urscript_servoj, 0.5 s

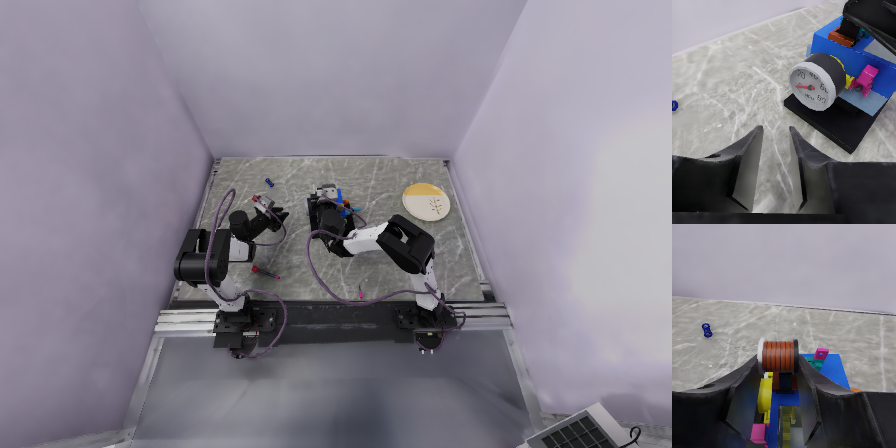R joints 54 118 63 63 47 -6, 406 49 185, 99 13 10, 13 -99 0, 34. L joints -1 94 22 66 39 3, 373 195 117, 77 -64 -8, -64 -77 0, 27. Camera -196 22 937, 53 -3 -85, -2 -100 2
servoj([0.9480, 2.0580, 1.1013, 1.0920, 0.8138, -0.1039]) # right
rq_move(154) # right
servoj([-0.0192, 1.6414, 0.3868, 1.1565, 0.6785, 0.0585]) # left
rq_move(175) # left

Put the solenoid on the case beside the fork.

servoj([0.9442, 2.0409, 1.1057, 1.1434, 0.8204, -0.1112]) # right
rq_move(107) # right
rq_move(173) # left
